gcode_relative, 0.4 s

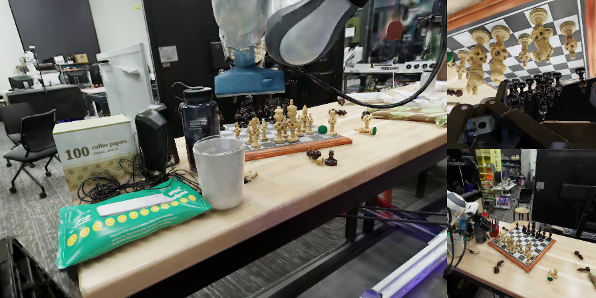R 483 160 167, 52 -48 -71, 67 74 -1, 88. Camera -70 576 275, 82 -47 -33, -52 -85 -8

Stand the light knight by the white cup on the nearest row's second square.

M2
